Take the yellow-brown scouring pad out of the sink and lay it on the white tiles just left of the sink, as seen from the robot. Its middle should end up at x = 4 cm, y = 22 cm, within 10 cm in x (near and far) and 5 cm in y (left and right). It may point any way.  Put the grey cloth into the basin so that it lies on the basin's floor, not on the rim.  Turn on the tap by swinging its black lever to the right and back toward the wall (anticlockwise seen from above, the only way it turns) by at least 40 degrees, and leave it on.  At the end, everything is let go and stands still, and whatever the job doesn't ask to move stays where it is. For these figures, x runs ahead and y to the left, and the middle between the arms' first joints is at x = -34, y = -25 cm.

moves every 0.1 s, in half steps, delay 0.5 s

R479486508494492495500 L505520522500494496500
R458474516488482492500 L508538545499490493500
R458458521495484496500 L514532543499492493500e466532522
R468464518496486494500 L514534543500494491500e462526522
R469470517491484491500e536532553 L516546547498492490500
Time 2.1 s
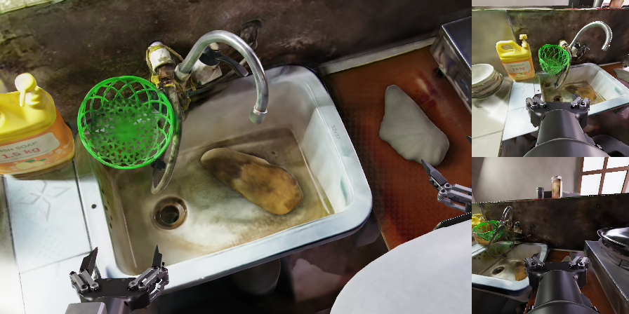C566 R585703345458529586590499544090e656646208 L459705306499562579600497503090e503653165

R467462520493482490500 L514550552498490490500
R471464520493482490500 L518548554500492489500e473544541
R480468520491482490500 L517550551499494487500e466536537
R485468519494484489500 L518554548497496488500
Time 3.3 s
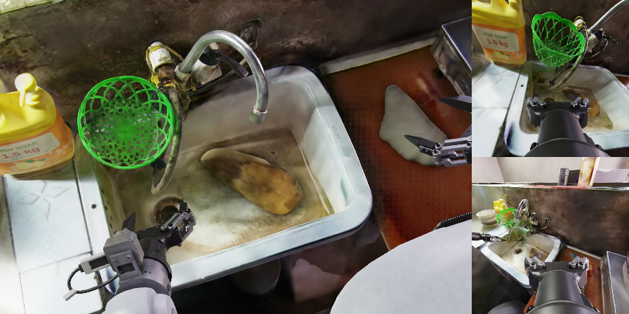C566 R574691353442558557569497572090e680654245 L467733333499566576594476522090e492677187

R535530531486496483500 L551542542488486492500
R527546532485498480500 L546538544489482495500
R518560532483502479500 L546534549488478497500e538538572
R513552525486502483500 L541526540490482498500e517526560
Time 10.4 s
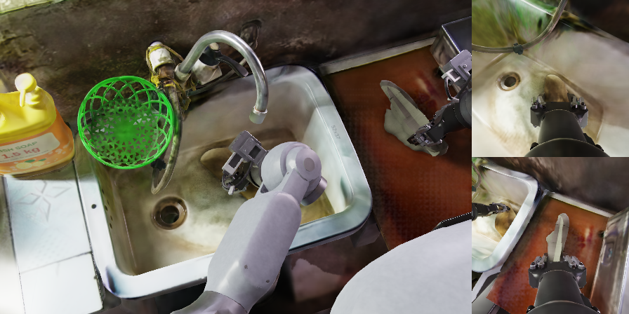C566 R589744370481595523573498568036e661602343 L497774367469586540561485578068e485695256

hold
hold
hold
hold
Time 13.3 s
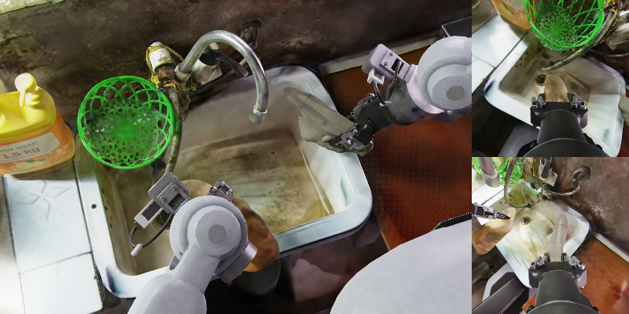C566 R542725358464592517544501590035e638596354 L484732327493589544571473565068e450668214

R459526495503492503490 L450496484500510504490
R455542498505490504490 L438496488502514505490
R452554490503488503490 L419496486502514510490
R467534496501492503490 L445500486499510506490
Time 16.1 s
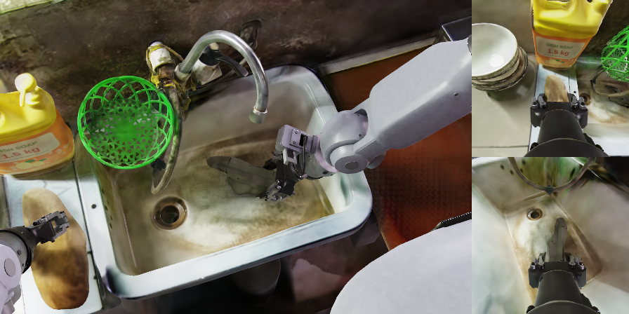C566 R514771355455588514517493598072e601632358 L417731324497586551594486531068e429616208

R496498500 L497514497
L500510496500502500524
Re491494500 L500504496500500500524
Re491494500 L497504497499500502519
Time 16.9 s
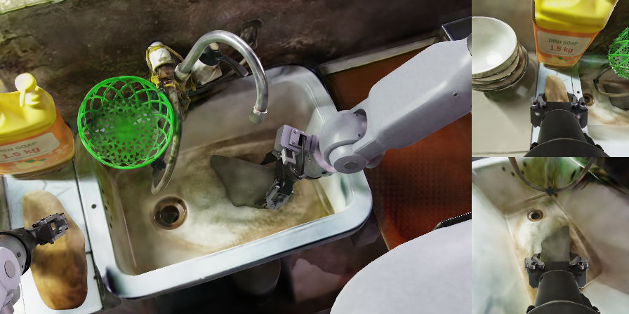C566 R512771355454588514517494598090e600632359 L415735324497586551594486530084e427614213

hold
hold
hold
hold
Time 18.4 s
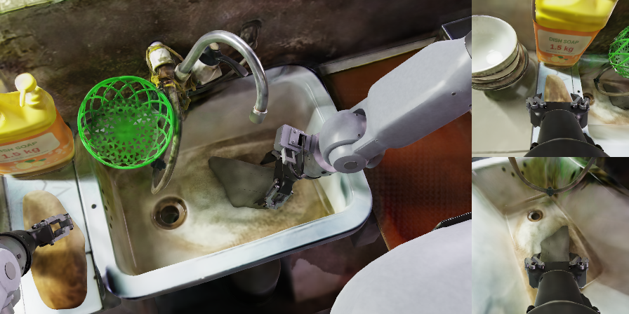C566 R512771355454588514517494598090e601629359 L415735323497586551594486530090e429615210

R497400521511490529460 L503422497e523496464
R493416521509490528460 L504452502e506478487
R493430521508492526460 L502484501
R495448517506494520460
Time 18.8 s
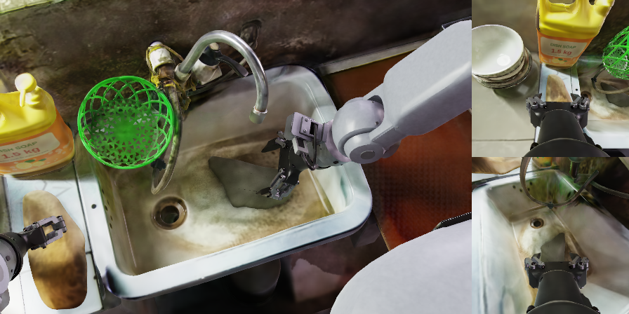C566 R512752358445582516513489599090e608620361 L415724319497587549594486531090e433619201

R492446518506494520466 L502498505
R487438520507492523482 L502498505e491474511
R488444521506494520500e538500493 L502498505e490470513
R488444521507494518500e536502492
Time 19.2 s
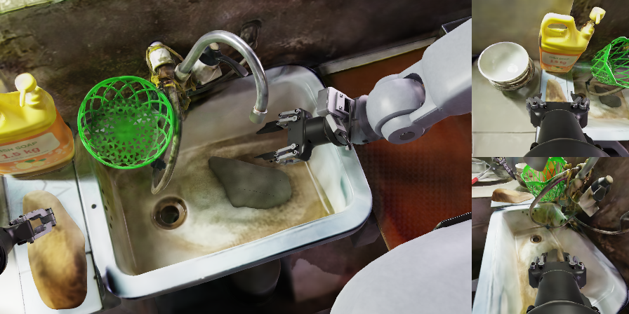C566 R510733362428567518509484598035e619611360 L415715318497586550594486531090e437619195

R485436519508494521500
R485432519510494522500
R495428517511494520500
R505428513511494520500 Le493474510
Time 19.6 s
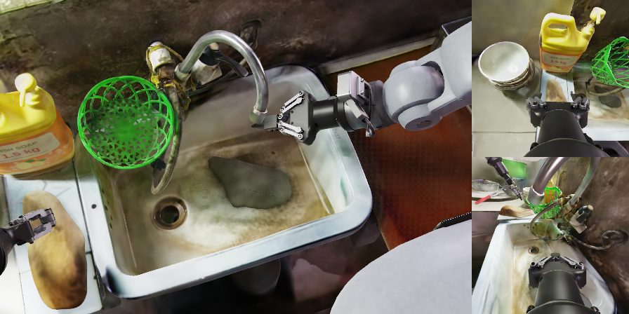C566 R508722366418555516506480598000e626610359 L415715318496586550594486531090e436617195

R509428510510494522500 Le492474512
R506458505506496511500
R494458508502496514500
R481440509503492523500e526528492
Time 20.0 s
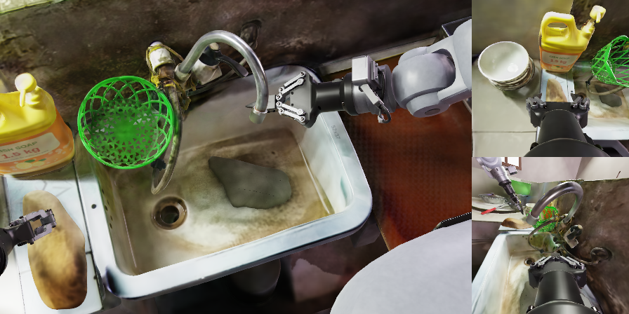C566 R505708369410540515505475597000e632609358 L415715318497586550594486531090e436615196

R462470516504498515500e502540501
R445504515
R442514503
R457512507
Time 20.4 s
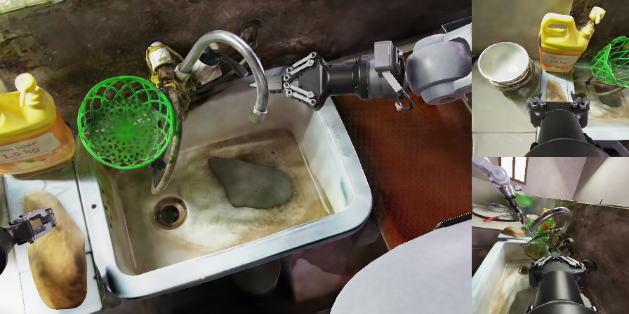C566 R504696370405527512504471596000e636609357 L415714318497586551594486530090e435613197

R488516517 Le498490505
R513518521 Le498490505
R523520528e518518495
R527522534e520520494
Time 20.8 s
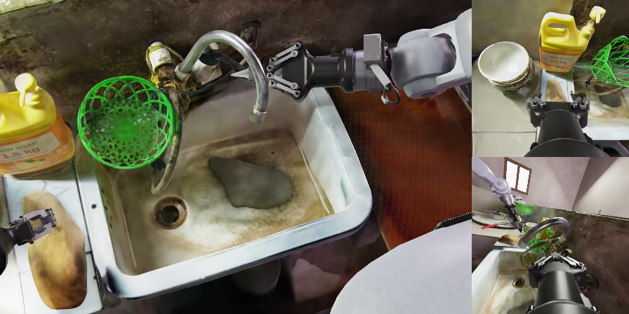C566 R495693372403521511504469595000e634613357 L415715318497586551594486531090e435612197

R521520536
R516516538
R513514541
R508512541
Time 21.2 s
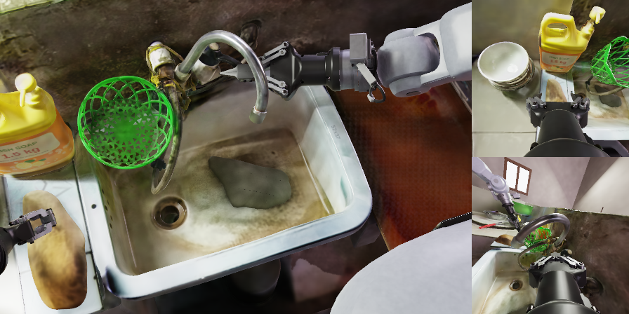C566 R494695376403520511504469595000e631616358 L415714318497586551594486530090e435611197

R504508526
R500502509
R527496493
R557490484
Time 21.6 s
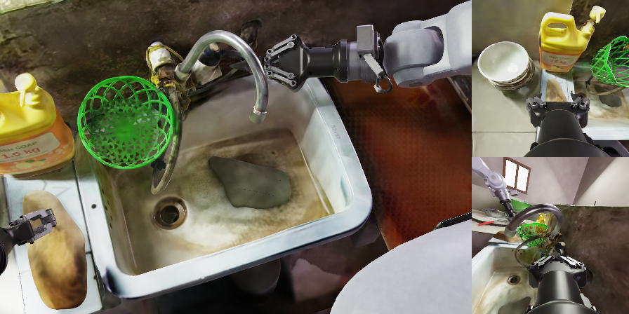C566 R498699382403521511504469595000e633618358 L415715318497586551594486531090e435611197

R548492491
R544490489e550498481
R551486483e560498474
R558490488
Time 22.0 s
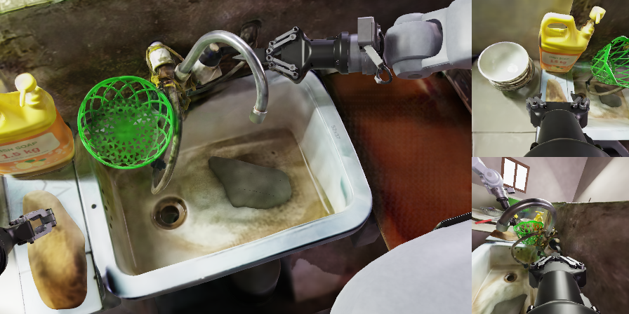C566 R500699384403521511504469595000e634619357 L415715318497586551594486531090e435611197

R535494485
R527492488498498499540
R527492488500498500540
R527492494500500500540e532502482
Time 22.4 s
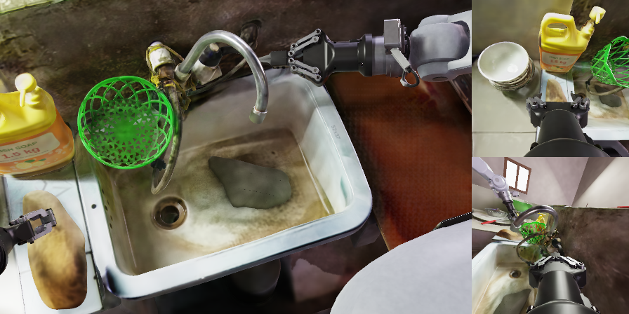C566 R511697383403521512505469595000e643617354 L415715318497586551594486531090e435611197

R523496493500502500540e530506483
R518496495500502500540
R514498493500500500537
R512498497500500500521
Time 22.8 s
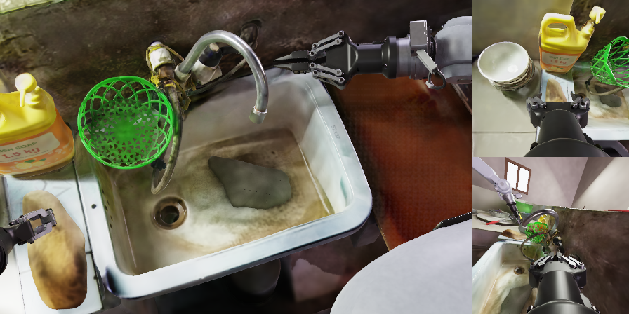C566 R518695380403521511504469595028e651616350 L415715318497586551594486531090e435611197

R512498497500500500509
R513498495
R511498494
R506498496
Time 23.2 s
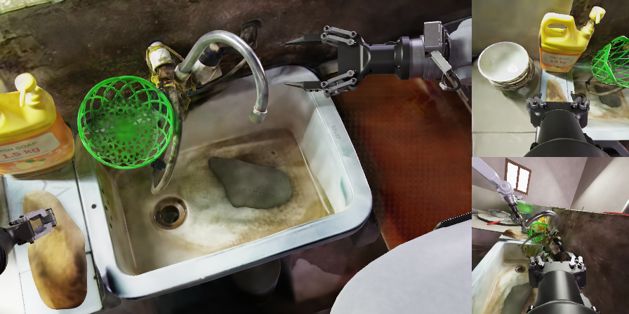C566 R521695379403521512504469595081e655615348 L415715318497586551594486531090e435611197

hold
hold
hold
hold
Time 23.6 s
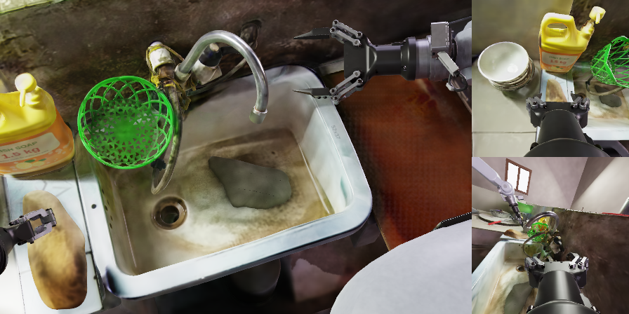C566 R524694379403521512505469595089e657615347 L415715318497586551594486531090e435611197

hold
hold
hold
hold
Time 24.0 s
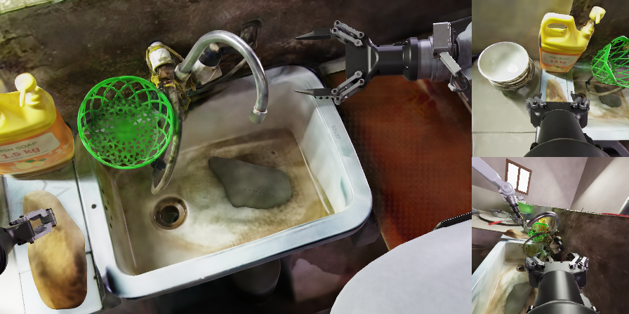C566 R524694379403521512504469595090e657615347 L415715318497586551594486531090e435611197

hold
hold
hold
hold
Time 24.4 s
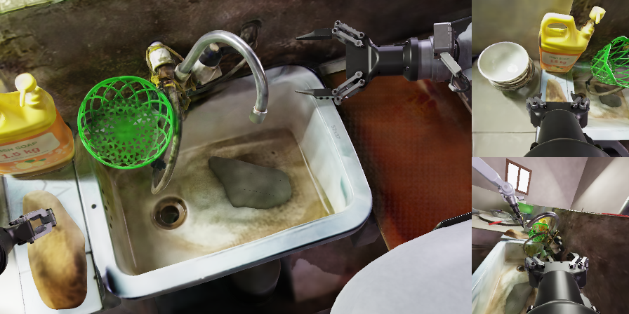C566 R524694379403521511504469595090e657615346 L415715318497586551594486531090e435611197

hold
hold
hold
hold
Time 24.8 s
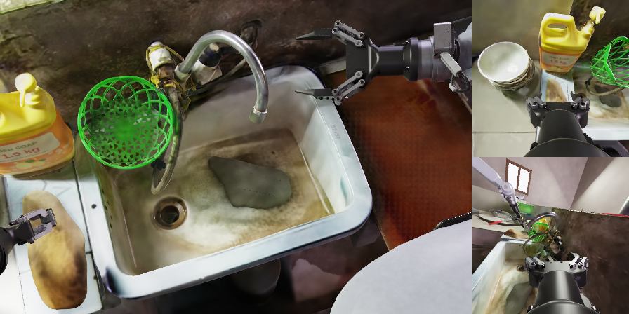C566 R524694379403521511504469595090e657615346 L415715318497586551594486531090e435611197

done
